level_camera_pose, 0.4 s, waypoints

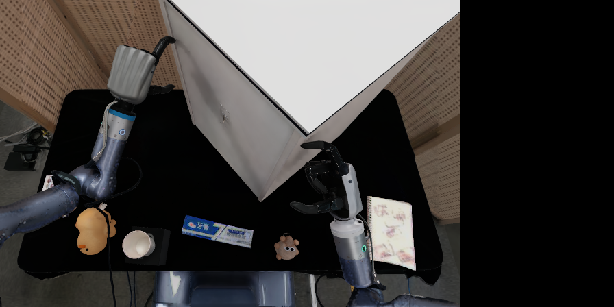R 122 409 123, -81 -58 -7, 17 -34 93, 91, tips -12 81 134, -18 155 142, -21 85 84, -35 80 71, -51 87 61. L -137 458 404, 52 57 63, 16 -79 59, 90, tips -18 83 133, -12 159 137, 6 84 83, 22 84 71, 39 90 64. Camera 886, 0 93 38, 100 -1 0
R530602281419442493517466593091t500500500i500500500m500500500r500500500l500500500 L466614351552557563516421559090t500500500i500500500m500500500r500500500l500500500

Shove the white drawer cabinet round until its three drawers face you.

R527603281419442492515466593095 L465614353551559563517421560095
